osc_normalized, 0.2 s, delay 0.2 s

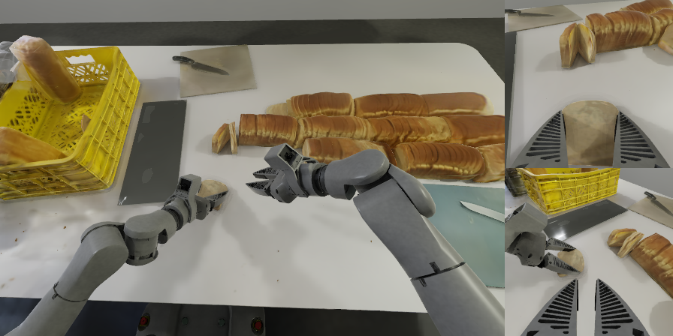R 524 -232 151, 35 60 -72, 86 -51 0, 31. L 553 -86 23, 67 -23 -71, -33 -95 0, 91. Camera 226 -250 721, 51 4 -86, 3 -100 -3

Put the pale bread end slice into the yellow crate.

[0.000, 0.000, 0.000, 0.000, 0.000, 0.000, 0.47, 0.007, 0.002, 0.000, 0.000, 0.000, 0.000, -0.42]
